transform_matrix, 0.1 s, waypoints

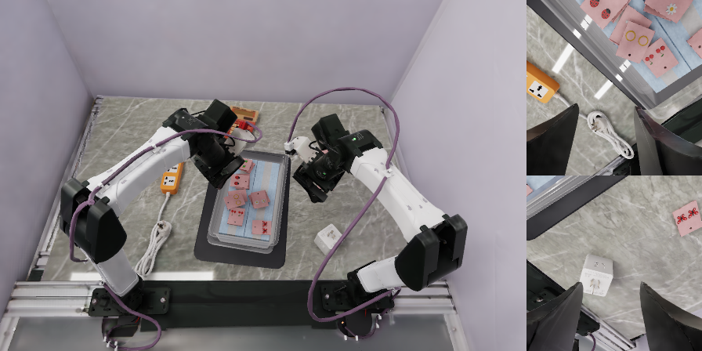R 247 -191 184, 22 23 -95, 79 -61 3, 57. L 280 85 195, 24 -26 -93, -79 -61 -4, 57. Camera -185 21 933, 53 -7 -84, -4 -100 7
right matrix: 0.568 0.793 0.221 0.247 0.758 -0.609 0.234 -0.191 0.320 0.034 -0.947 0.184; gripper: 0.057
left matrix: 0.559 -0.793 0.243 0.280 -0.750 -0.608 -0.262 0.085 0.355 -0.036 -0.934 0.195; gripper: 0.057

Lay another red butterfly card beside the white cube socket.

right matrix: 0.424 0.892 0.155 0.229 0.853 -0.451 0.263 -0.143 0.304 0.021 -0.952 0.185; gripper: 0.056
left matrix: 0.753 -0.607 0.256 0.282 -0.577 -0.795 -0.187 0.130 0.317 -0.007 -0.948 0.185; gripper: 0.056
